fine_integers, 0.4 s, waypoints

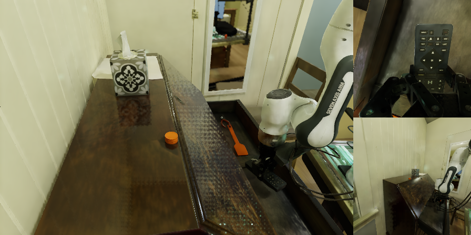R 345 -35 96, -8 2 -100, 83 56 -6, 53. Camera 643 598 744, 6 -84 -54, -100 -7 0
34535,-3546,9605,-14372,-27012,394,5314

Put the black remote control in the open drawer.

33921,-3626,3576,-14514,-26999,434,1277
